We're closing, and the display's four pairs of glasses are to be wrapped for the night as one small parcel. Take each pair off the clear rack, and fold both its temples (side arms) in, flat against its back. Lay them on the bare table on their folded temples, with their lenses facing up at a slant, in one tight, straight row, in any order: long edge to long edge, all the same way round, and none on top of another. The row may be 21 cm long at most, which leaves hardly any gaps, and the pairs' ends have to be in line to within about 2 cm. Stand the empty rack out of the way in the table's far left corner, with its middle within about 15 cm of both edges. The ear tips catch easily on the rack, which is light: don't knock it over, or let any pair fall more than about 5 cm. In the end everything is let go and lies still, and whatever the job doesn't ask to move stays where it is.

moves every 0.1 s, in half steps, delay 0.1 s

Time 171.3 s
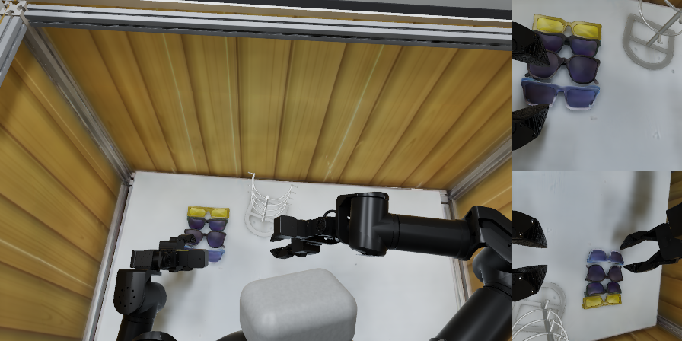C563 R511760326447585509502491600022e619681295 L454795332535589531503532405049e424743226

L575464563487494443500e531522578
L580444568488496439500e531518582
L580424572490498437500e532512586
L578408571494502438500e532508586
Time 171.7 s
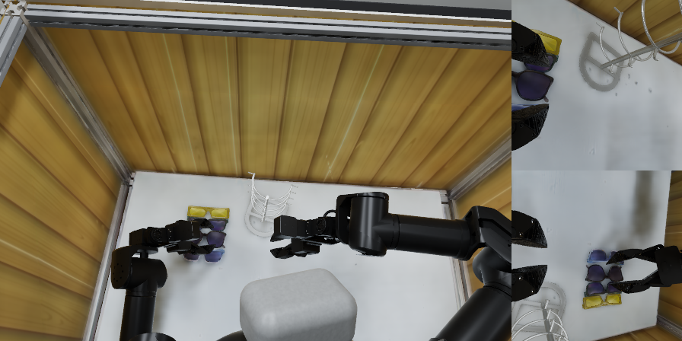C563 R511760326447585509502491600022e619681295 L471786343568570523515518403049e429747241

L569398564497504440500e531502580
L558396558497506446500e528498575
L544406548499506456500e522494563
L530422536501506465500e518494548
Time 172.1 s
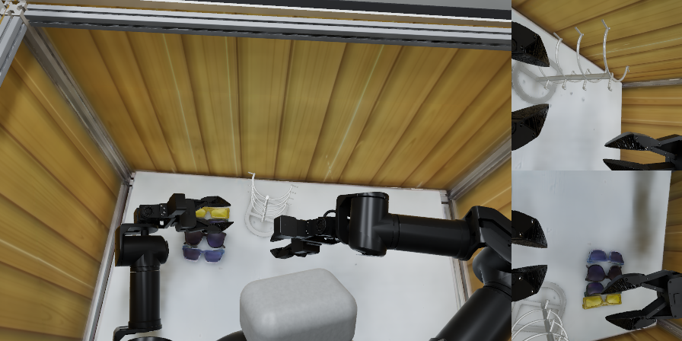C563 R511760326447585509502491600022e619681295 L484767354591538518517507402049e435747255

L518452522501504480500e511496529
L508480513501500492500e506498513
L503494506
L503498504
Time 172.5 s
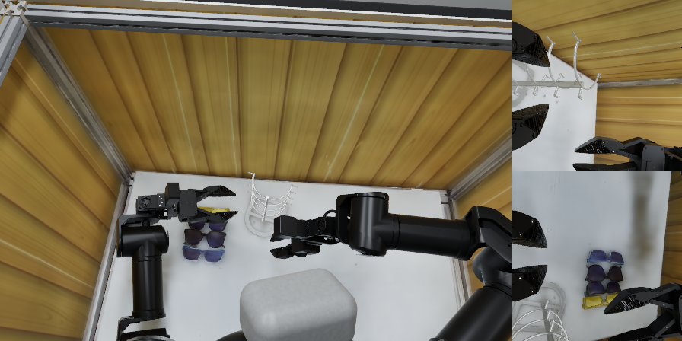C563 R511760326447585509502491600022e619681295 L487759357595526516515505401049e437746261

hold
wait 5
L525508504500500500490
L550514508500500500490
L568518507500502500482e499498504
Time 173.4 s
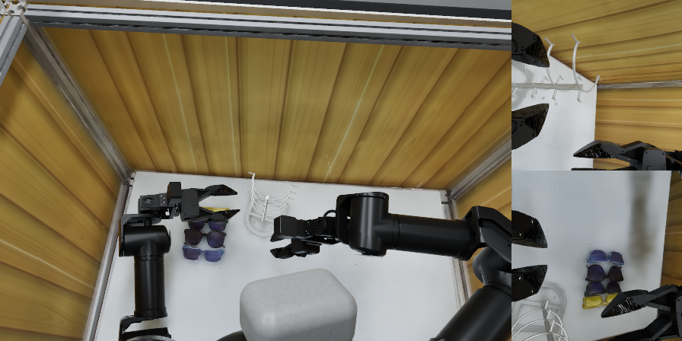C563 R511760326447585509502491600022e619681295 L490759358595526517517505402045e437747261

L568516507502502500487e487496506
L559522503500502502489
L559520503500502502495
L558516505e500496514
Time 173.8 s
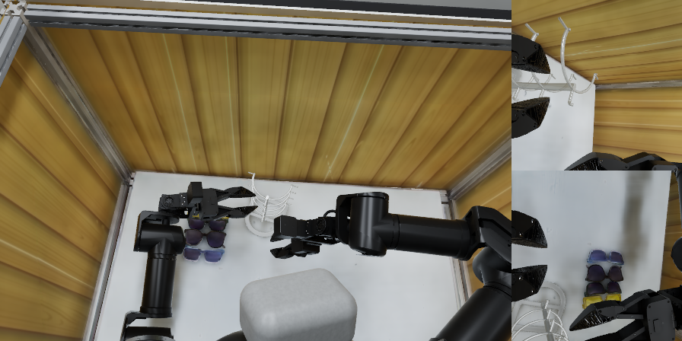C563 R511760326447585509502491600022e619681295 L502763360595526518517506402030e438746262

L558512507e493494517
L531512501498504502471
L512506498498502500471
L500502498500500500479
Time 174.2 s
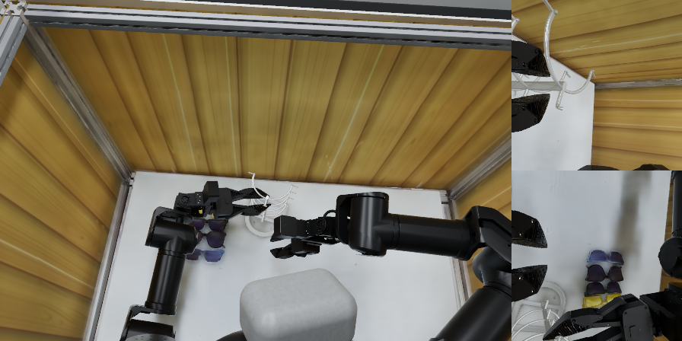C563 R511760326447585509502491600022e619681295 L511765362595526517516506401016e438746265

L498502498500500500489
L498502498500500500489
L500502498500500500489
L500474498
L500446498
L498426500
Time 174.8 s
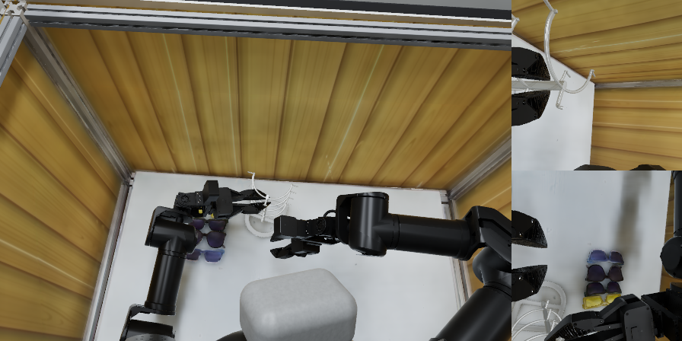C563 R511760326447585509502491600022e619681295 L511762361595526517516505401011e438746265

L498426502e468488513
L500452502e470488513
L500484500
hold
